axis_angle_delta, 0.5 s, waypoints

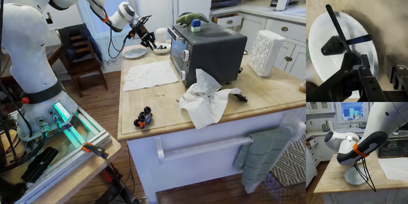R 745 157 34, 19 -56 -81, -28 76 -59, 27. Camera -32 -646 390, 52 60 -61, 69 -71 -11

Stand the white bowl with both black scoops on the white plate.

position: 0.2 -0.2 0.0; rotation: -0.93 -0.29 -0.23 0.7; gripper: 2.6
